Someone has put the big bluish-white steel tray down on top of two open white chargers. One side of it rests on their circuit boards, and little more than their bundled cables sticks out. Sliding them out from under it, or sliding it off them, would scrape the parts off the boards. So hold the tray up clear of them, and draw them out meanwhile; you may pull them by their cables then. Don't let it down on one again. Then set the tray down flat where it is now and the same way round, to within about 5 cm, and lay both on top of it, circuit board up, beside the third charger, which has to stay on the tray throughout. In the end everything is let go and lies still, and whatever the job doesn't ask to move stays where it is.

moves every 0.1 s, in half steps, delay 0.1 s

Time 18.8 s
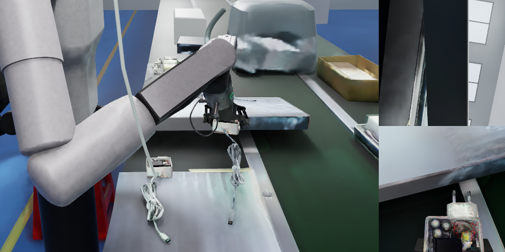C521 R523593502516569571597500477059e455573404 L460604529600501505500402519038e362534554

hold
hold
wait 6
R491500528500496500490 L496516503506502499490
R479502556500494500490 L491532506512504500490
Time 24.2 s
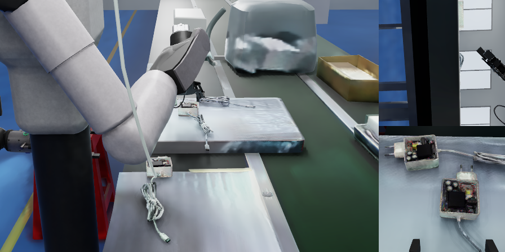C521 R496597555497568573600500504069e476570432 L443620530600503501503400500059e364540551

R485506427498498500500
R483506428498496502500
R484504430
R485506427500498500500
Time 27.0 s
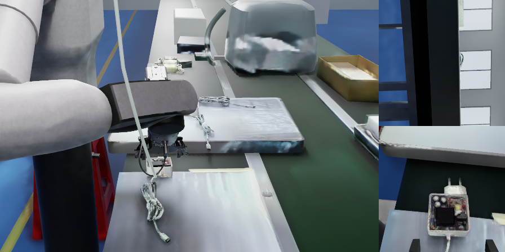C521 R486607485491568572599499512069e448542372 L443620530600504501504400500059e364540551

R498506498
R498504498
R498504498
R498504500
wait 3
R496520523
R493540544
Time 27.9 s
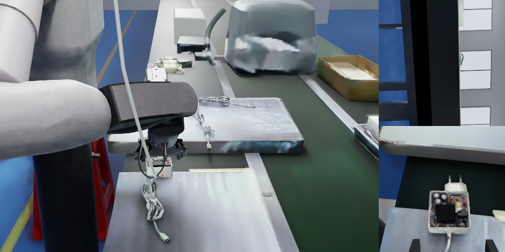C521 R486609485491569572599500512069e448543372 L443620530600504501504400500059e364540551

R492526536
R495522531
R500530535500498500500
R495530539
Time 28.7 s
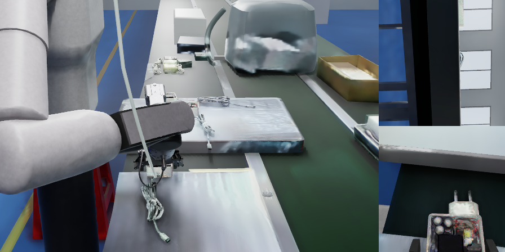C521 R483620498490568572599501514069e451556382 L443620530600504501504400500059e364540551

R501504508
R503502504500500498475
R504500501500500498475
R504500499500500500484
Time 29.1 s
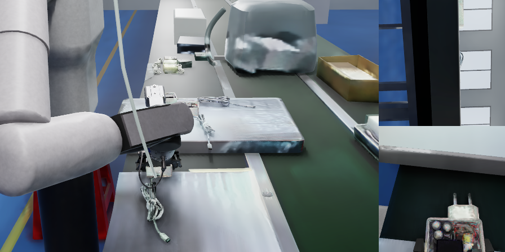C521 R483621499490568572599500514060e451557383 L443620530600504501504400500059e364540551

R502500500500500500487
R504500499500500500486
R502500500500500500486
R502476500
R502454500
R500424510
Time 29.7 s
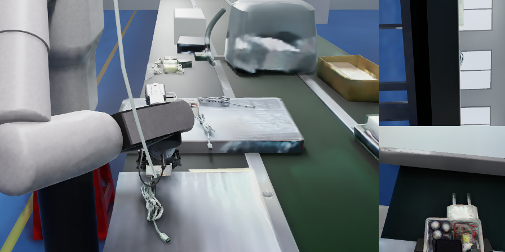C521 R483619499490569572599501513059e452557383 L443620530600504501504400500059e364540551

R497410519
R492402546
R487404567e528540546
R487436551e517532538
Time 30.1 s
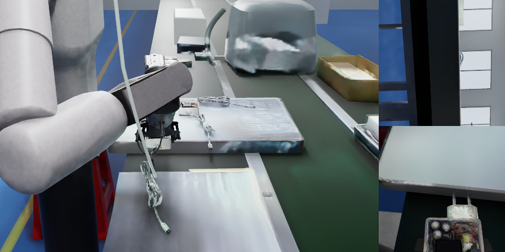C521 R482603504490570571599501512059e454557383 L443620530600504501504400500059e364540551

R496472523506498497490
hold
hold
hold
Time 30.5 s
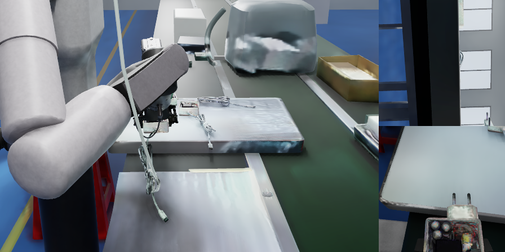C521 R481597509490569572599500513059e457561388 L443620530600504501504400500059e364540551

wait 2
R493496530500496500490
R486496559500494500490
R486496549502494500490
R486496549502494500490
R488498561500494500490
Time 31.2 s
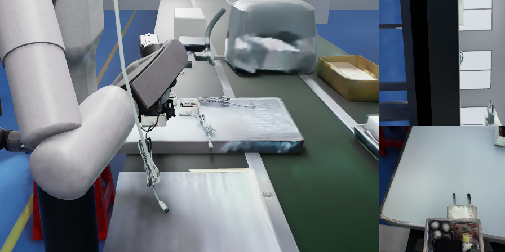C521 R479597518488568572599500517059e461565395 L443620530600504501504400500059e364540551

R482494574500490502490
R489496544500494500490
R489498544500494500490
R486500559498494500490
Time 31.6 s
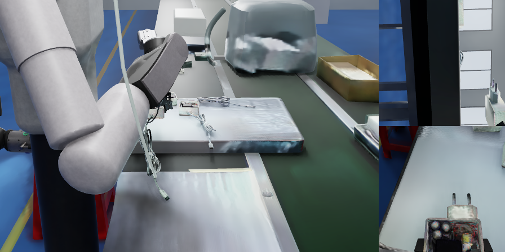C521 R477596529485568571598500521059e467569406 L443620530600504501504400500059e364540551

R482496572500492500490
R488496549502494500490
R490498546500494500490
R488500559498494500490
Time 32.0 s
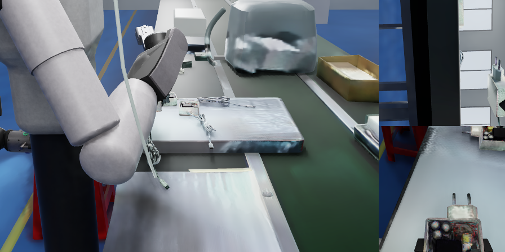C521 R474596540482568571597500525059e471571418 L443620530600504501504400500059e364540551

R482498572500492500490
R488498547500494500490
R490500546500494500490
R486502561500492500490
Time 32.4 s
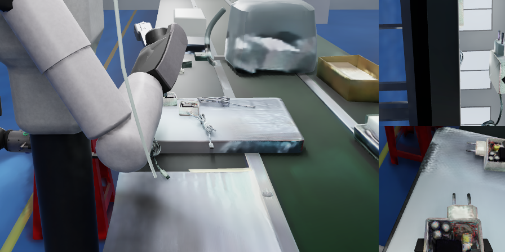C521 R472595552479569570596500529059e474571429 L443620530600504501504400500059e364540551

R480500572500490502490
R479512569500492502490
R481524566
R484524549
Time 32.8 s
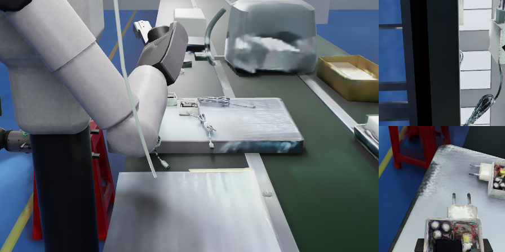C521 R469597565475568569594500534059e476571441 L443620530600504501504400500059e364540551

R483534540
R483548540
R481552532
R482546525
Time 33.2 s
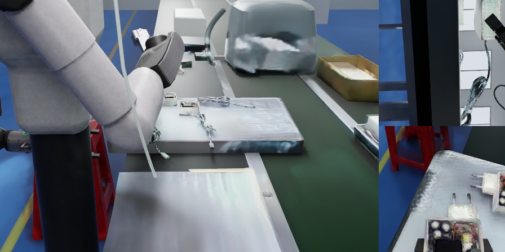C521 R466604574475568569594499534059e474571449 L443620530600504501504400500059e364540551

R488538514
R491530506e503496506
R496520503e509494503
R500514498
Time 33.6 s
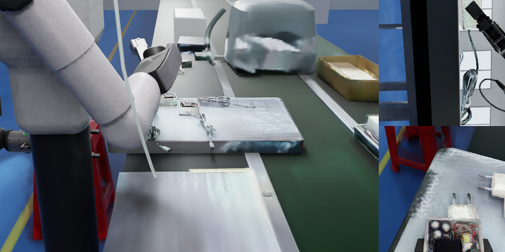C521 R464610577474568569594500534059e472572451 L443620530600504501504400500059e364540551

R502508498498498498514
R500504498498498500512
R500502498500500500509
hold
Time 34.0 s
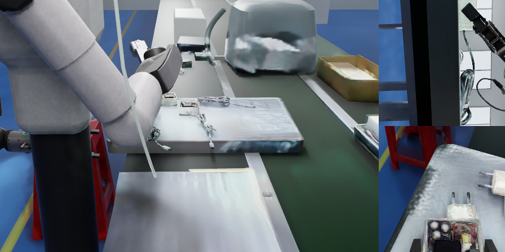C521 R465611577475568568594500535068e473571452 L443620530600504501504400500059e364540551

R498504498
R500504498
R500504498
R502484489
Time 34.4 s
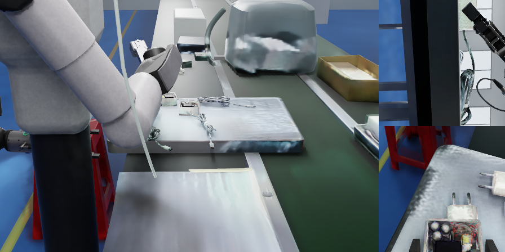C521 R465611577475568569594500535069e473571451 L443620530600504501504400500059e364540551

R505462483
R518438475
R527426467
R542424462
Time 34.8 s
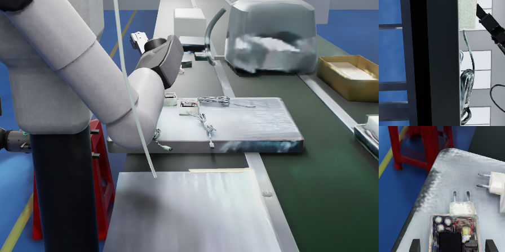C521 R466603573474568568594501535069e476570448 L443620530600504501504400500059e364540551

R552424459
R562424457
R563424456
R540454475e535470480
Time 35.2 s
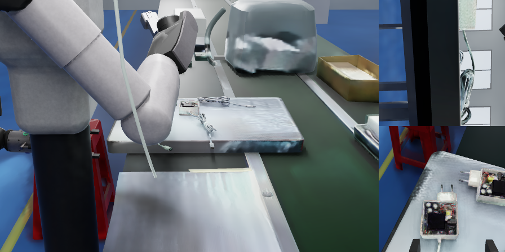C521 R475589564473568568593501535069e483565442 L443620530600504501504400500059e364540551

R519484493e519482493
hold
hold
hold
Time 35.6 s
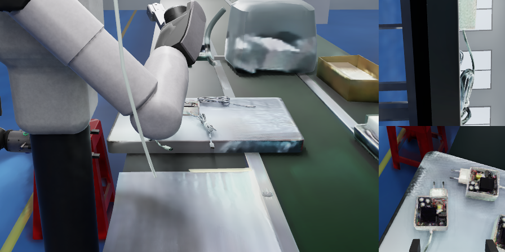C521 R478585562474568568594500535069e486562440 L443620530600504501504400500059e364540551

hold
hold
hold
hold
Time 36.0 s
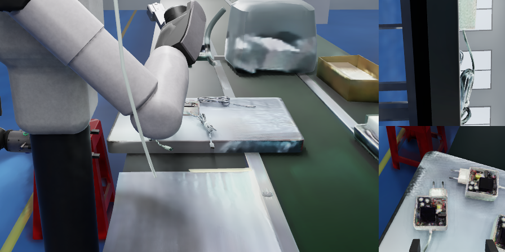C521 R479585562475568569594500535069e487562440 L443620530600504501504400500059e364540551

hold
hold
hold
hold
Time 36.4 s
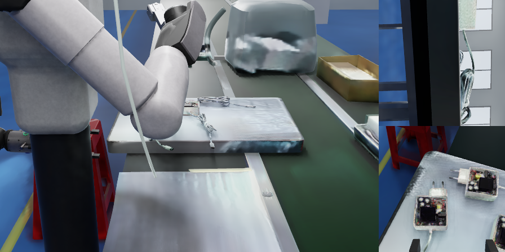C521 R479585562475568569594500535069e487562440 L443620530600504501504400500059e364540551

hold
hold
hold
hold
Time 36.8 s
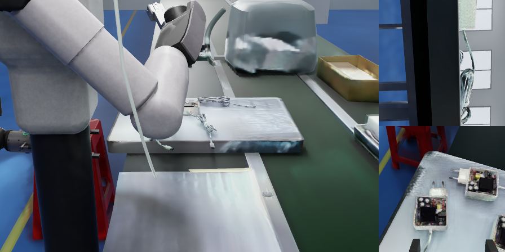C521 R479585562475568569594500535069e487562440 L443620530600504501504400500059e364540551

done
